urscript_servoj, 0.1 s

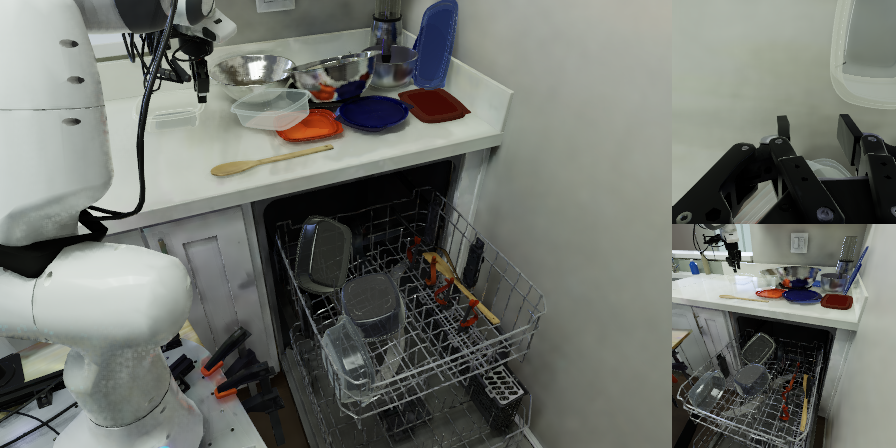R joints 46 20 10 -96 9 128 66, 376 600 126, -4 27 -96, 25 94 25, 41. Camera 50 -420 547, 45 63 -64, 81 -59 -1
servoj([0.8079, 0.3443, 0.1728, -1.6799, 0.1537, 2.2291, 1.1514])
rq_move(136)

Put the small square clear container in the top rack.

servoj([0.8106, 0.3440, 0.1937, -1.6672, 0.1946, 2.2463, 1.1512])
rq_move(135)
